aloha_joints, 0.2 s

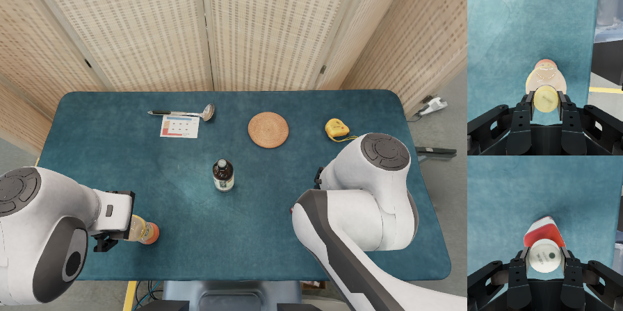R joints 2 -20 2 -156 1 137 49, 380 -223 185, 0 0 -100, -100 1 0, 37. L joints 2 -41 3 -167 3 126 47, 301 279 218, 0 0 -100, -100 -3 0, 28. Camera 225 -6 852, 39 2 -92, 2 -100 -1
[0.042, -0.718, 0.054, -2.910, 0.047, 2.193, 0.816, 0.33, 0.035, -0.341, 0.033, -2.729, 0.017, 2.383, 0.852, 0.44]

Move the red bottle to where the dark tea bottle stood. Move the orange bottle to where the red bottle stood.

[0.043, -0.732, 0.053, -2.912, 0.045, 2.182, 0.815, 0.00, 0.035, -0.349, 0.033, -2.725, 0.017, 2.372, 0.851, 0.01]
